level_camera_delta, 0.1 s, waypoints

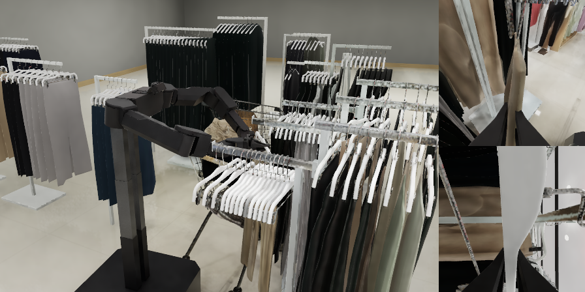R 216 610 1658, 100 -1 -4, -1 -100 0, 13. L 188 758 1902, 25 27 -93, -96 -1 -26, 8. Camera 1793, 0 34 94, 100 0 0

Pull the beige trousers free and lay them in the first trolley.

R503487494500509500487 L500500500499498500492
